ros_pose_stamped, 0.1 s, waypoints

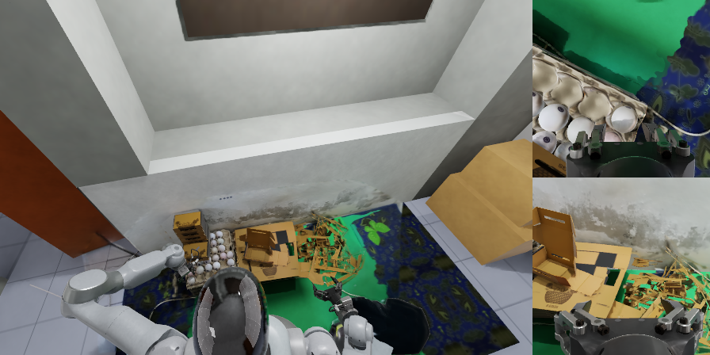R 307 -338 394, 80 20 -57, 27 -96 3, 97. L 381 364 252, 0 0 -100, -66 75 0, 51. Camera -56 -60 1543, 68 -1 -74, -3 -100 0
right_pose: {position: {x: 0.3074, y: -0.3380, z: 0.3942}, orientation: {x: -0.876, y: -0.128, z: -0.462, w: 0.049}}
right_gripper: {position: 0.0966}
left_pose: {position: {x: 0.3813, y: 0.3640, z: 0.2519}, orientation: {x: 0.355, y: -0.935, z: 0.000, w: 0.003}}
left_gripper: {position: 0.0507}

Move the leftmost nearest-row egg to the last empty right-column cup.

left_pose: {position: {x: 0.3814, y: 0.3654, z: 0.2310}, orientation: {x: 0.359, y: -0.933, z: -0.001, w: 0.001}}
left_gripper: {position: 0.0515}
